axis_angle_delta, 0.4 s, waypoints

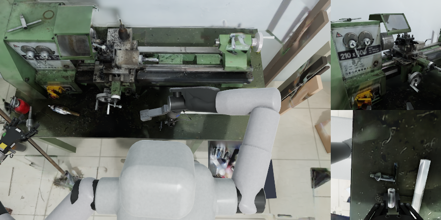R 334 -6 17, -1 11 -99, 99 10 0, 12. L 258 540 249, 85 -45 -25, -47 -88 0, 70. Camera 16 -3 1133, 32 1 -95, 2 -100 -1

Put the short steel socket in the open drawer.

right position: 0.2 -0.1 3.3; rotation: 1.00 0.01 0.03 3.4; gripper: 0.0
